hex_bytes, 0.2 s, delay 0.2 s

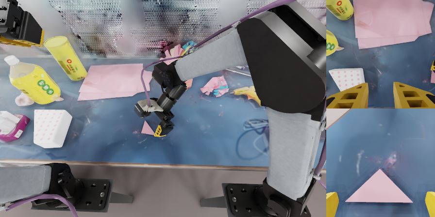R -58 435 243, -58 70 -41, -59 -2 81, 89. L -303 152 305, 2 88 47, 100 -1 -3, 23. Camera 461, -1 81 59, 100 2 0

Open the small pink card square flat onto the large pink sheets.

7FC7FF8048087FE8030C6800800800800800800C3F
